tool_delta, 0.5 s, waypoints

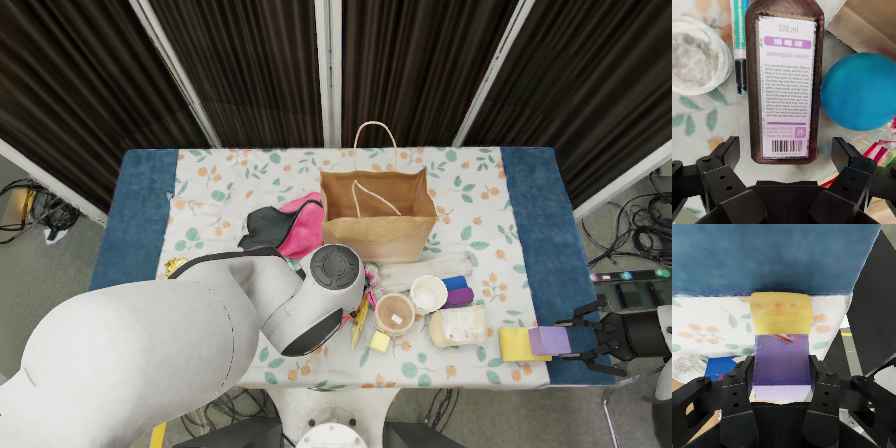R 426 780 73, -69 73 0, 1 0 -100, 45. L -17 831 146, 0 100 0, 84 0 55, 80. Camera 874, -3 92 38, 100 3 0

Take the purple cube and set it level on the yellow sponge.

R511500509500500500480 L500501515500500500500
